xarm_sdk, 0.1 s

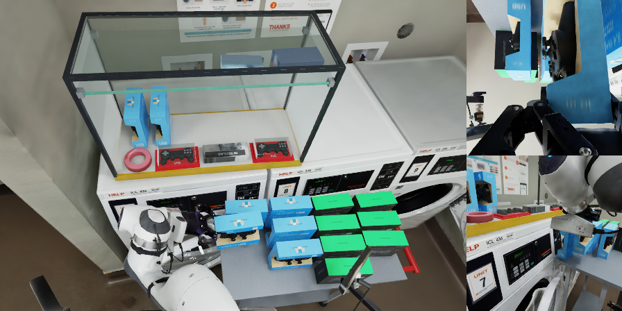R 394 -58 54, 10 -88 -47, 99 11 1, 56. Camera 4 -12 1028, 58 -8 -81, -5 -100 7
arm.set_servo_cartesian([394.2, -58.3, 54.1, 179.2, 62.0, 95.6])
arm.set_gripper_position(545)

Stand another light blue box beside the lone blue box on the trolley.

arm.set_servo_cartesian([402.5, -70.0, 22.6, 179.9, 59.2, 94.6])
arm.set_gripper_position(154)
